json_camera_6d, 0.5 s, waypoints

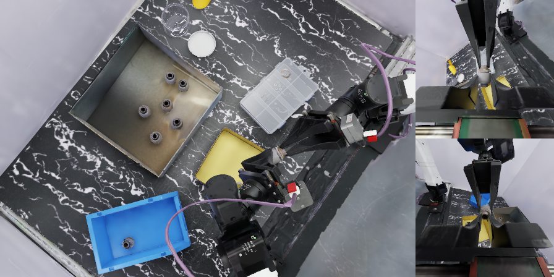R 177 23 749, -76 63 -18, -57 -77 -28, 18. L 141 45 756, 68 -61 41, 50 79 35, 31. Camera 1027, 0 -14 -99
{"right": {"position": [0.177, 0.023, 0.749], "rotation": [0.318, 0.113, -0.941, -0.568, -0.772, -0.284], "gripper": 0.018}, "left": {"position": [0.141, 0.045, 0.756], "rotation": [0.538, 0.036, -0.842, 0.500, 0.791, 0.353], "gripper": 0.031}}

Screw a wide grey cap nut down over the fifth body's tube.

{"right": {"position": [0.173, 0.015, 0.750], "rotation": [0.038, -0.480, -0.877, -0.431, -0.799, 0.419], "gripper": 0.000}, "left": {"position": [0.145, 0.045, 0.754], "rotation": [0.531, 0.052, -0.846, 0.486, 0.799, 0.354], "gripper": 0.000}}
